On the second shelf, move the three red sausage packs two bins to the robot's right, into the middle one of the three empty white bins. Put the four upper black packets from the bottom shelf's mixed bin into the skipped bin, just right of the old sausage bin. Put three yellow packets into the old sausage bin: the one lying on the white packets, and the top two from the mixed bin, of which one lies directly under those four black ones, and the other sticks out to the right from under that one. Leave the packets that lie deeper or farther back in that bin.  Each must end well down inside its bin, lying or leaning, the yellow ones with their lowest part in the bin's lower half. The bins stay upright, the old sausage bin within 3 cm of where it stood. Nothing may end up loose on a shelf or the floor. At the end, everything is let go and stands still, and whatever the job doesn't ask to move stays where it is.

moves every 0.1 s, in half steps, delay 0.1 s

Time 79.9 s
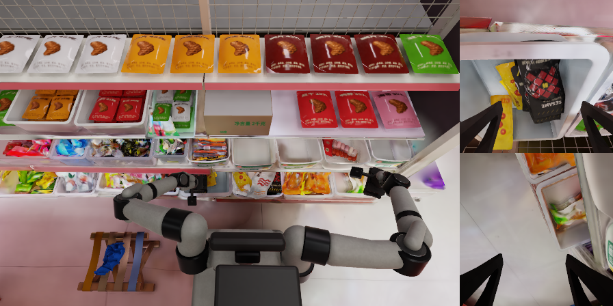C562 R646766352504599512539488591068e611675273 L454817374498595530400499498089e419705311

hold
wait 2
L501528506500496507500
L502554511499490516500
L505570515499490516500
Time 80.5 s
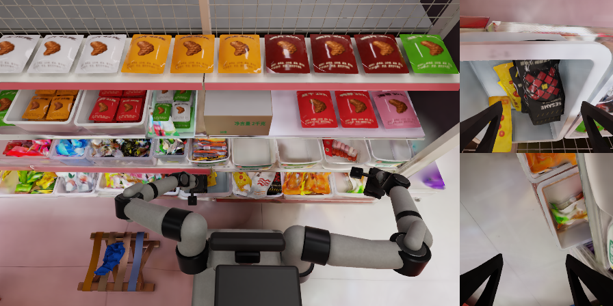C562 R646766351504599511540488591069e611675273 L453820375495595530400496496089e420708313

L506566516498492511500
L497560519501492510500
L498556518502494508500
L501554510499496504500
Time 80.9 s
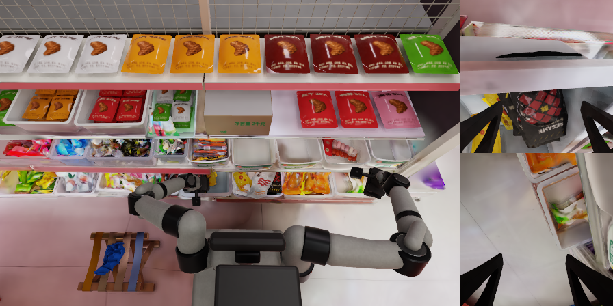C562 R646767351504599511540488591069e611675273 L453833378486595528401488491089e425718318

L502550508499496504500
L501542506499498502500
L497538498498498499500
L497522493498500489500
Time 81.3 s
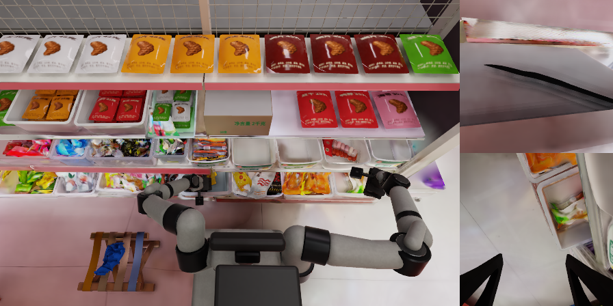C562 R646767351504599511540488591069e611675273 L455841381485595528401487490089e430725321

L499504494499500483500
L499496494499500480485
L494494494499498480485
L493498496500498488492
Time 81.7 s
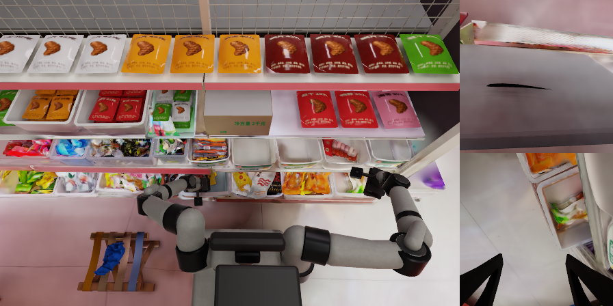C562 R646766351504599511540488591069e611675273 L455842380496596528400499491078e429726320

L491500496
L495502497499498502460
L496502495499500502460
L495502497500500500460
